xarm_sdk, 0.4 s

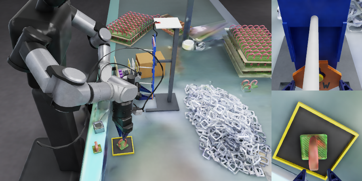R 330 -288 76, 0 0 -100, 58 -81 0, 27. L 484 22 70, 94 1 -34, 2 -100 1, 53. Camera 384 -1032 962, 1 78 -63, 100 -2 -1
right.set_servo_cartesian([329.8, -288.0, 76.1, -180.0, 0.0, 35.4])
right.set_gripper_position(219)
left.set_servo_cartesian([484.3, 21.7, 70.5, 178.6, -69.9, 2.3])
left.set_gripper_position(437)

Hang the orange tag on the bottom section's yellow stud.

right.set_servo_cartesian([330.1, -288.1, 76.2, -180.0, 0.0, 35.5])
right.set_gripper_position(222)
left.set_servo_cartesian([484.1, 23.4, 70.5, 179.4, -69.9, 1.7])
left.set_gripper_position(330)
